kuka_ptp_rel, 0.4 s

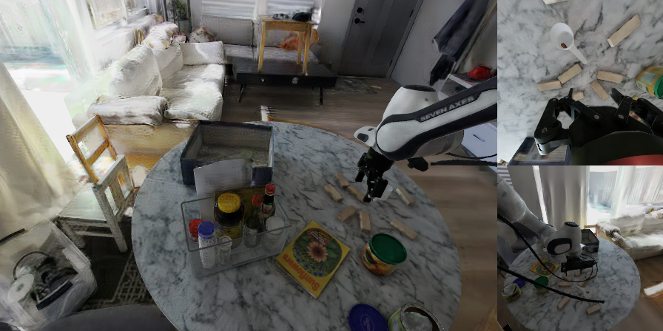R joints -31 27 7 -116 -3 143 -70, 555 -236 76, 1 1 -100, -74 67 0, 89. Camera 361 420 600, 59 -51 -63, -61 -79 7

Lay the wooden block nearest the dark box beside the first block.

PTP_REL {A1 0.53, A2 8.94, A3 2.43, A4 10.63, A5 -3.21, A6 -2.19, A7 -12.27}
